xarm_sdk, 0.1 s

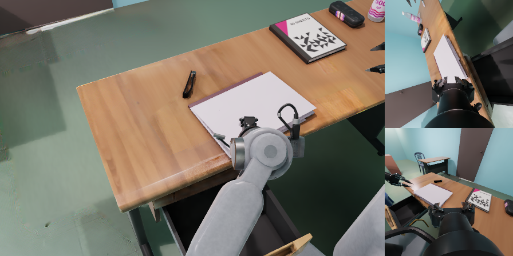R 303 -456 195, 76 29 -58, 37 -93 3, 88. L 422 -71 113, 52 -50 -70, -50 49 -72, 30. Camera 104 418 846, 44 -43 -79, -69 -72 0
right.set_servo_cartesian([303.4, -456.2, 195.4, 177.2, -54.5, 24.0])
right.set_gripper_position(849)
left.set_servo_cartesian([422.4, -70.6, 113.2, -134.0, 0.1, -134.2])
left.set_gripper_position(287)

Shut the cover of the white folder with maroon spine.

right.set_gripper_position(850)
left.set_servo_cartesian([414.3, -44.7, 128.1, -133.8, 0.2, -134.1])
left.set_gripper_position(292)
